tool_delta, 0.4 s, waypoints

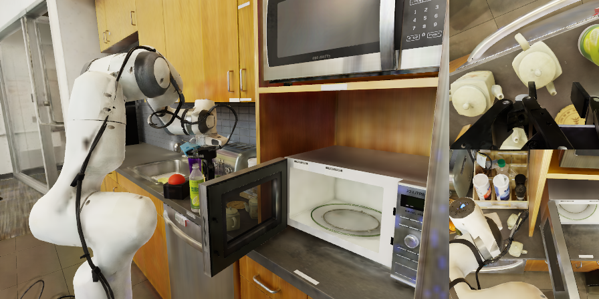R -78 360 1115, 1 100 0, -25 0 97, 43. Camera 504, -1 19 98, 100 4 0

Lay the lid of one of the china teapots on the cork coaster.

R502488509500501506501
